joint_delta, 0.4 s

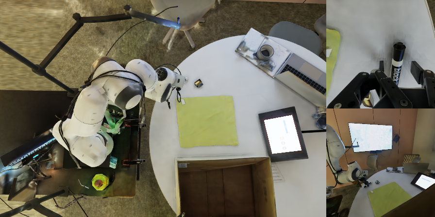R joints 56 41 -14 -128 -23 190 39, 416 408 16, 29 18 -94, -52 85 0, 49. Camera 353 -4 1370, -1 18 -98, 100 6 0

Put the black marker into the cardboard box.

R500498500497502501491497
